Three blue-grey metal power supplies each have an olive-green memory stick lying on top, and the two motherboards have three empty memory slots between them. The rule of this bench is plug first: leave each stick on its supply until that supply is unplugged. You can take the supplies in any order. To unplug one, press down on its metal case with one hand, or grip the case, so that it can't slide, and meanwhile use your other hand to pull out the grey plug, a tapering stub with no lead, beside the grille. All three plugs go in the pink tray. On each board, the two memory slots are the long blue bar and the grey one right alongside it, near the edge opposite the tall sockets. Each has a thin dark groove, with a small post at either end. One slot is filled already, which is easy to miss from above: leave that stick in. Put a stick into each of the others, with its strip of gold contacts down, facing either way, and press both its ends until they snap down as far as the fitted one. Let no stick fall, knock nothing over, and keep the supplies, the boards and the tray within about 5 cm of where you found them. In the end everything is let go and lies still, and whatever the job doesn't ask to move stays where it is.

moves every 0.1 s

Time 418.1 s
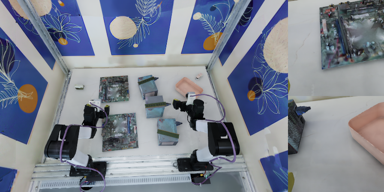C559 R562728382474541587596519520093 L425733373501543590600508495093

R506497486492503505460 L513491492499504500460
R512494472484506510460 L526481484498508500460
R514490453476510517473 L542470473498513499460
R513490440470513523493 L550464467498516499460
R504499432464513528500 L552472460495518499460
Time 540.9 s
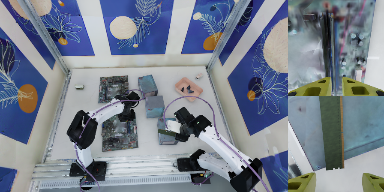C559 R549721320488598518528486595046 L475736347503600504599497511009

L501498503
L501500502
L501500502
L501500502
L501500502
L501500502
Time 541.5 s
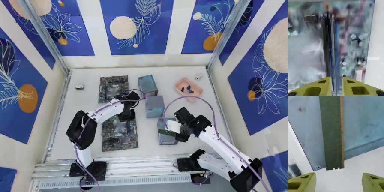C559 R549721320488598518528486595046 L475736347503600505599497511009

L501500502
L501500502
L502500501
L502500501
L501500501
L501500502
L501500501500514501540
L501500500501530502540
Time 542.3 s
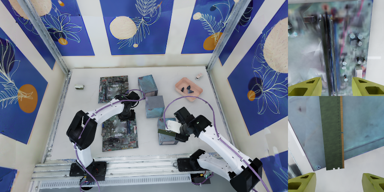C559 R549721320488598518528486595046 L475736347503600505600497508028

L501501499501549504540
L500501497501563505540
L499501496500571506535
L500501495500577507516
L500502494500576507500
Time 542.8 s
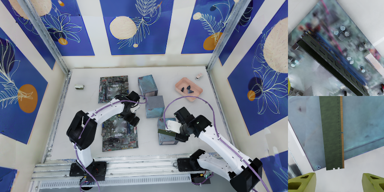C559 R549721320488598518528486595046 L475736347502600506576503435092

L500502493499573507500
L499503492499563507500
L498503492498554506500
L499503493498536504500
L498503493498521503500
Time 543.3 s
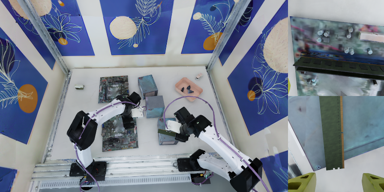C559 R549721320488598518528486595046 L475735347500600507522507403092

L498503493497511502500
L498503493497506502500
L499503493497504501500
L499503493497502501500
L499503493497501501500
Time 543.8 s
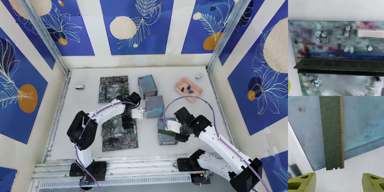C559 R549721320488598518528486595046 L475735347500600507513507401092

L499503494
L499503495
L499502497
L499502498
L499502498
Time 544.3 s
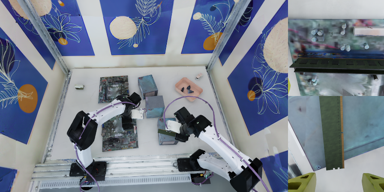C559 R549721320488598518528486595046 L475736345499600506512506401092

L500502499
L500502499
L500502499
L500502499
L500502499
L500502499
L500502499
L500502499
L500502499
L500505498498500500500
L500509496496500500500
L500511496496500501500
L499513497496500502500
L498513497496500502500
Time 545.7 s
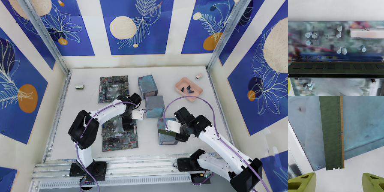C559 R549721320488598518528486595046 L475738344499600502512502401092

L498511498497500502500
L497512497497500502500
L496514497496500503500
L495516495495500504500
L493517493495500504500
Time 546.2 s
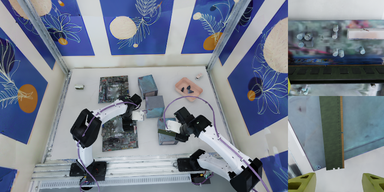C559 R549721320488598518528486595046 L475740344497600500512500401092

L487533469483499506500
L480549446470499508500
L475557432463498510500
L471563420457497512500
L472559420458496511500
L472554421459497511500
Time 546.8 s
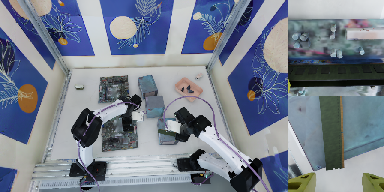C559 R549721320488598518528486595046 L474742343497600498512498401093

L500500500500500500500
L500500500500500500500
L501500502
L500502501
L501497502499500500500
L501493503501500499500
L502488503502500498500
L503483504503500497500
L503484504503500497500
L503484504503500497500
L503484504503500497500
L503484504503500497500
L503484504503500497500
L503485505503500497500
L504487506503500497500
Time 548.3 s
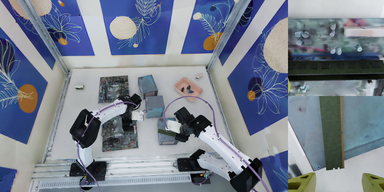C559 R549721320488598518528486595046 L474739343497600498512499401093

L503493504503500498500
L501498502
hold
L499502501
L500502500
L500502500
L500502501
L499502501
L499502501
L500502501
L500502500
R493507503495498497500 L502486504504500496460
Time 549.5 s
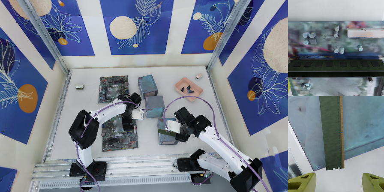C559 R549721320488598518528486595046 L475737344500600501512501401083

R486514506491496495500 L504471507508499493460
R488517505489496493500 L513455520509491487460
R492516506490498493500 L521447531508484484469
R494509506494500496500 L526445543505476480480
R494506507496500498500 L524447546501470478494
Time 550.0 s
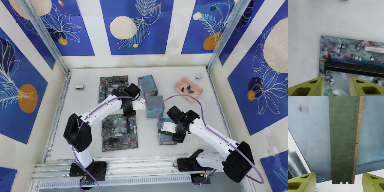C559 R548728319499600502523498597046 L481720353514598515522511403023

R494506507496500498500 L519455544496467477500
R495506506497500498500 L518464543492467476500
R494503507 L517470546490466473500
R495502506 L516470549490466470500
R495502506 L514470555490466467500
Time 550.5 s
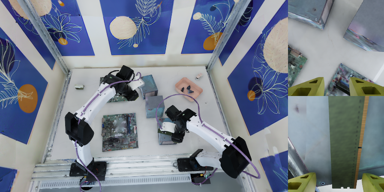C559 R548730319502600498523501597046 L486698372538588528563497423023

R495502506 L515468561491466464500
R495502506 L514471569492468460500
R495502505 L511474573493469458500
R496502504 L507481571493473459500
R496502504 L505483569495477460500
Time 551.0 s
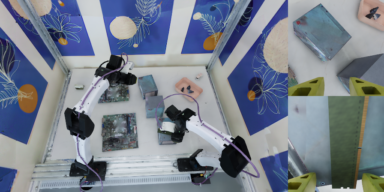C559 R548730320503600498523501597046 L485689394558570541580460455023

R496502504 L508487551498485470500
R497502503 L510491534500492480500
R498502501 L511499520500498488500
R498502501 L509505515500500492500
R498502501 L507508514500500495500
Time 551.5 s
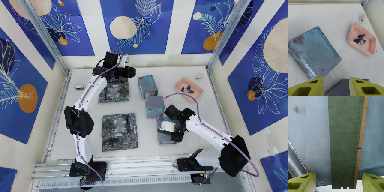C559 R547730320503600498523501597046 L486684401566559547575445463023

R498502501 L506510514500500496500
R498502501 L504511513
R498502501 L502507509
R498502501 L500500505
R498502501 L498495503
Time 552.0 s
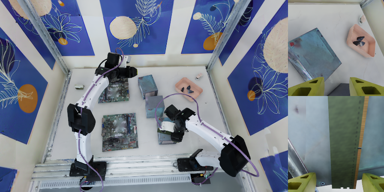C559 R547730320503600498523501597046 L487687404568557546573443463023

R498502501 L498496501
R498502501 L498498500
R498502501 L499498499
R498502501 L499498499
R498502501 L500498499
R498502501
R498502501 L499498499
R498502501
R498502501
R498502501
R498502501
R498502501
R498502501499500501460
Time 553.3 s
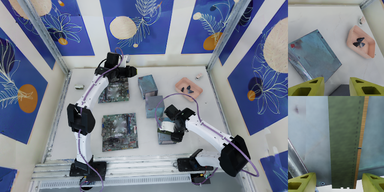C559 R547730321503600499523501597036 L487687405568557547573443463023

R498502501499500501460
R499502498498500501475
R500501497498500500476
R500501497498500500476
R500501498
R499501498
R500501498
R500502497
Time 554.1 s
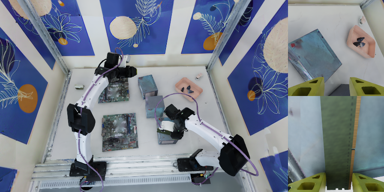C559 R547730321503600499523500597026 L487687405568557547573443464023

R499487498507500506490
R499472500514500512490 L500498500
R497456502521501518490 L500498500
R496447503524502521490 L500498500
R487446512517509520490 L500498500
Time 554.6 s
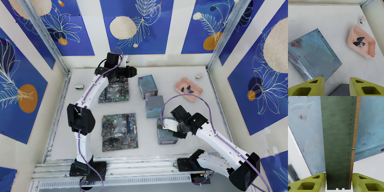C559 R545719323486597520525484595026 L487687405568557546573443464023

R477445522509514520490 L500498500
R467444534502520521490 L500498500
R464449539497523522490 L500498500
R462455543494525524490 L500498500
R461457546494526526490 L500498500
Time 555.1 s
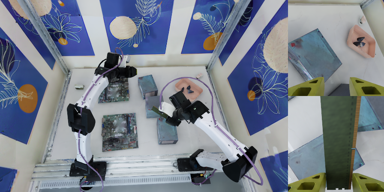C559 R533702337472592526549491587026 L487687405568557546573443464023

R459458551495526528490 L500498500
R457460556496526529490 L500498500
R457467560495526529490 L500498500
R457471563494525530490 L500498500
R459477566494525531490 L500498500
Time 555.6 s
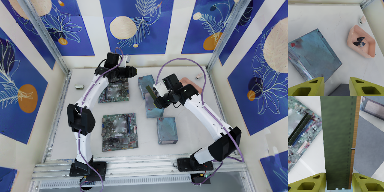C559 R517695359456586528573516566026 L487687405568557546573443464023

R460480569494524532490
R462487570494523532490
R463490572494522532490
R466497571494520532490 L507503504
R469501571494519533490 L513508508
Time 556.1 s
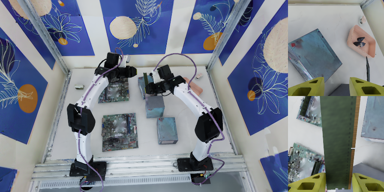C559 R504703383442576530580547538026 L487687405568557547574443463023

R475504564495517531490 L519513513
R479503558496515529490 L524520516
R484489541501510523490 L528532519
R489478526504505517490 L531543520495500500500
R493471516507502512490 L524540516495499500500
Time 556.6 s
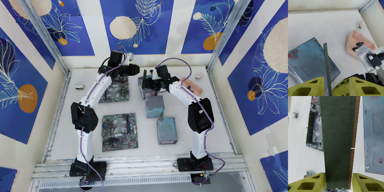C559 R498712397432565533573566519026 L492687409568555549573444461023

R496473511507500509490 L517532512496499500500
R498477509506500507490 L512522509497499499500
R499479508505500506490 L511519508
R500482507505500504490 L511520507497499499500
R500484505504500503490 L511520507497499499500
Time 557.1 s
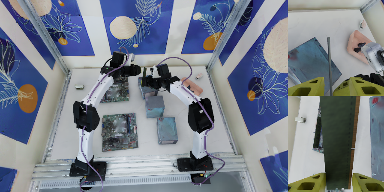C559 R498709399429561535569569521026 L493689410567555549574444462023

R499487503503500502490 L510519506497500500500
R499488502 L507516504
R500490501 L503508502
R500492500
R501495499 L499496500
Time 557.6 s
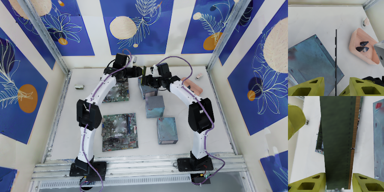C559 R497707400428559536568570522026 L496695412567557547574443464023

R501495499 L499496499
R501496499 L499496499
R501496499 L499496499
R501496499 L499497499
R501498499 L499497499
L499497499
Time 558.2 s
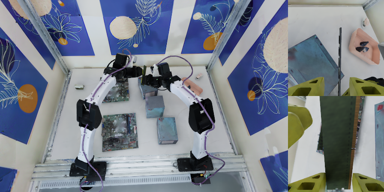C559 R497706400427558537568570523026 L496695412567557547574443464023

L499497499
R501503500 L499497499
R501503500 L499497499
R500502500 L499497499
R501502500 L499497499
R501503500 L500497499
R500503500 L500497499
R500502500 L500497499
R500502500 L503496503
R500502500 L506496506501502500500
R500502500 L507498507
R500502500 L508515506497502502500
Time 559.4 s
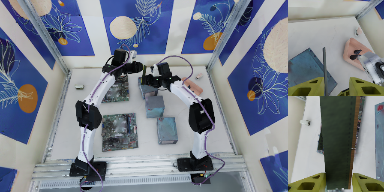C559 R497705400427558537568570523026 L496684414569550552572444459023

R500502500 L508536505493502504500
R500502500 L509546503490502505500
L509545502491502505500
L510538502492502504500
R500502500 L509532502494502504500
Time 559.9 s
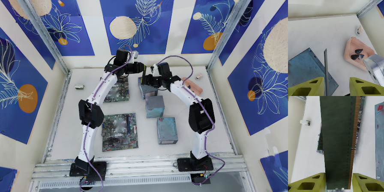C559 R497705400427558537568570523026 L499688415569552550572444459023

L507529502495501503500
L504531500494501504500
L503532500494501504500
R500502500 L503532501494501504500
R500502500 L503532501494501504500
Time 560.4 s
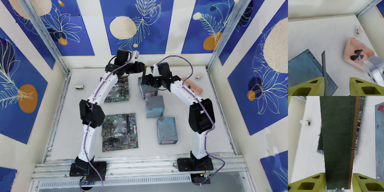C559 R497705400427558537568570523026 L499689416569553549572444459023

R500502500 L502530500494501504500
R500502500 L501520499496501503500
R500502500 L500507499
R500502500 L500498499
R500502500 L500496500
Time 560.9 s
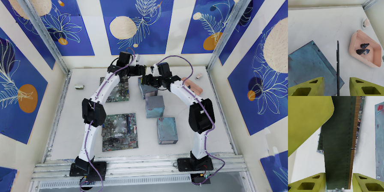C559 R497705399427558537568570522026 L500696416568557546573444462023

R500502500 L500496500
L500496500
L500496500
L500496500
R500502500 L500496500
L500496500
L500496500
L500496500
R501502500 L500496500500500499478
L500496500500500499478
L500496500500500499494
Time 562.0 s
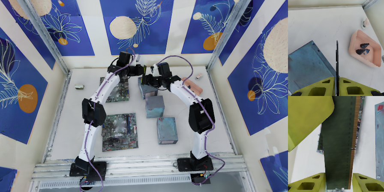C559 R497705399428558537568570522026 L500696416568557546573444461002

L500497500
L500497500
L500497500
L500497500
L500497500
L500497500
L500497500
L501497500
L501497500
L501497499
R501502500
R501502500
R501502499
R501503500
R501502499
R501502499
R501502500
R501502500
R501502499500500499522
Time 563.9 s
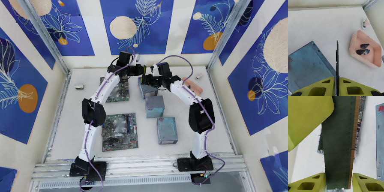C559 R497705400427558537567570523027 L500696416568557546574444462002

R500502499500500499522
R500502499499500499518
L499501502
L497501503502498502500
R498499501 L497501503502498502500
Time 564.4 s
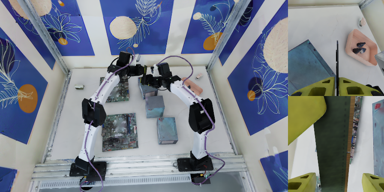C559 R498706399428560536569570521046 L501695415570556544572442461002

R498498501 L497501504502498502500
R498498501 L497502503501498502500
R507491496 L489507506
R516484491 L481512509
R527477486501500500500 L471516512499497505499
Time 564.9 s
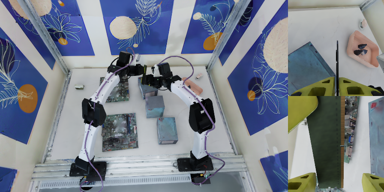C559 R499707399429561536569569520046 L501696416570556545572443461002

R534469479501501500500 L459520516497494508499
R541466475500503498500 L439525521494488514500
R542466474499505497500 L425532523490484520499
R524475478500502497500 L424544516487484523499
R511487482 L427563507481485525499
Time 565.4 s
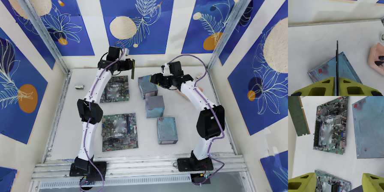C559 R513698394433563539572568514046 L479693424554562557584453473002

R504495488 L428580495476486527499
R502497491 L427582491475487527499
R502494493 L425578486475488526499
R501493493 L424571484477488526499
R501492494 L425569481477489525499
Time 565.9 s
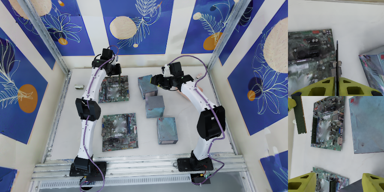C559 R514699392434565538573567513046 L455709424525583550596473496002

R501491496 L426569477477490525499
R501492499 L433575473476492523499
R500496500 L439580470474494521499
L456573473479497515499
L471562480485499511499
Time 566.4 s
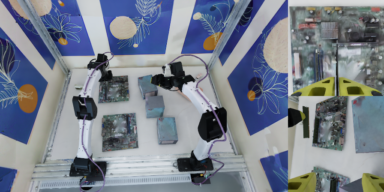C559 R514697392434564539573567515046 L435727419503593536599494509002

L483550483488500507499
L489527491493500505499
L491513496497500503499
L492512494496501503499
L492513492495501503499
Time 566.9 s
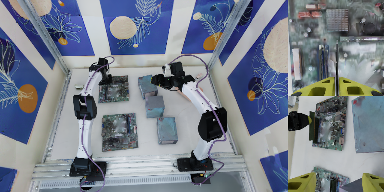C559 R514697392434564539573567515046 L434733418500594533600497509002

L492514490494501503499
L492514490494500503499
L493512491494500502499
L495510492495499501499
L496509493496500501499
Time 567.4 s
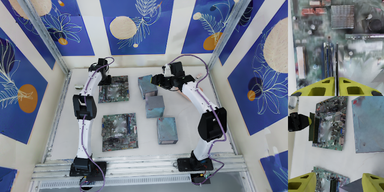C559 R514697392434564539573567515046 L432735417498595531600499508002

L498509494496500500499
L500508495497500500499
L501505497
L501504499
L501504499
L501504500
L501503500
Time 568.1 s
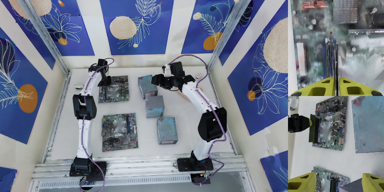C559 R514697392434564539573567515046 L432736415498596529600500508002

L501503500
hold
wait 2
L499502500499499500499
L497505499498498500499
L497505499
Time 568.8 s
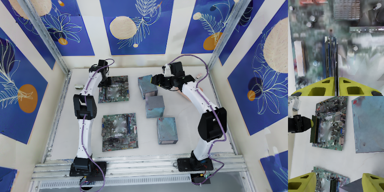C559 R514697392434564539573567515046 L432739415498596526600500508002

L497502500
L497499501
L497497502
L497496503
L498492506503498499499
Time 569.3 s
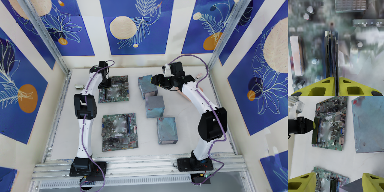C559 R514697392434564539573567515046 L431741413497597524600501509002

L498492506503498499499
L499492506503498499499
L499492506503498499499
L499492506503498499499
L500492506503499499499
L500493505
L501495503
